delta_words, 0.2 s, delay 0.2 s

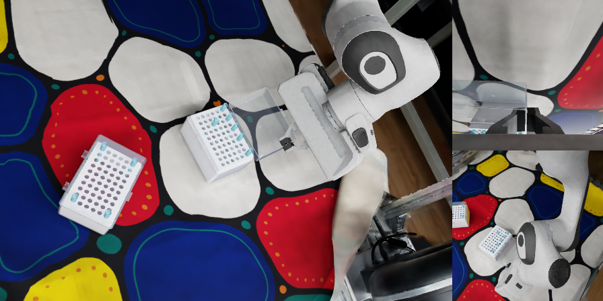R 424 692 390, -49 83 -28, 51 2 -86, 2. Camera 761, 36 83 42, 92 -40 0

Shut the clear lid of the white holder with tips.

R left 14 up 25 away 1 tipaway 11 ccw 1 tipright 17 close 2
